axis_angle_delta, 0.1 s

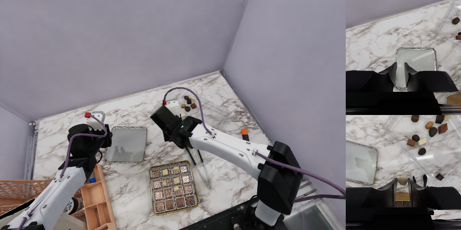R 414 -106 114, 61 -7 -79, -12 -99 0, 31. L 516 169 96, 80 -29 -53, -35 -94 0, 26. Camera 125 -10 756, 50 -17 -85, -34 -94 -1

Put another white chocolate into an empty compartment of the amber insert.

right position: -4.9 1.3 0.6; rotation: -0.05 0.52 -0.86 2.9; gripper: 0.0
left position: 0.0 0.0 0.0; rotation: -0.03 -0.97 0.25 0.1; gripper: 2.6
